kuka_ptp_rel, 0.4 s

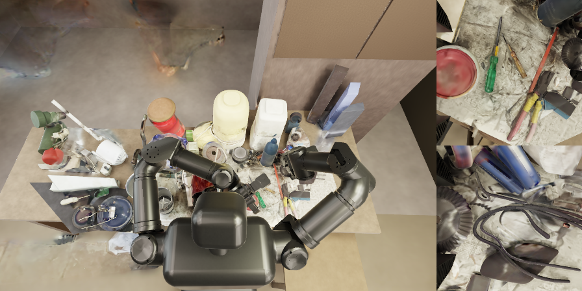R joints 39 -137 -10 -120 149 -25 -33, 415 -376 50, 13 -17 -98, -94 -32 -7, 81. L joints 76 172 83 -121 151 31 64, 230 -152 147, 19 -33 -92, -87 -49 0, 94. Camera -88 2 1229, 49 0 -87, -1 -100 0

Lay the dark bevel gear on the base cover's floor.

R: PTP_REL {A1 -3.55, A2 1.94, A3 2.07, A4 0.54, A5 -11.92, A6 -1.55, A7 5.14}
R: GRIP(68.3)
